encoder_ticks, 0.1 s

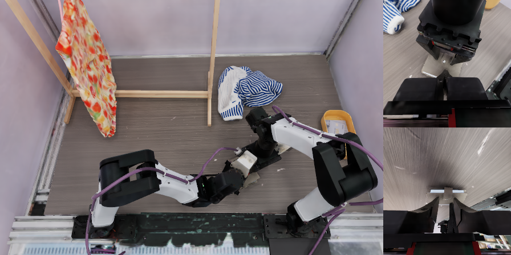R joints 23 89 48 -49 0 87, 202 -176 34, -1 1 -100, -90 -44 1, 40. L joints -78 114 53 29 -29 -18, 170 -146 39, 63 -62 -47, -69 -72 3, 0. Camera -172 0 960, 50 2 -87, 0 -100 -3
2312,3060,2591,1490,2045,3041,40,1160,3344,2655,2375,1713,1841,0

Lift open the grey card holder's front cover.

2313,3057,2581,1496,2045,3044,40,1168,3350,2639,2385,1719,1848,0
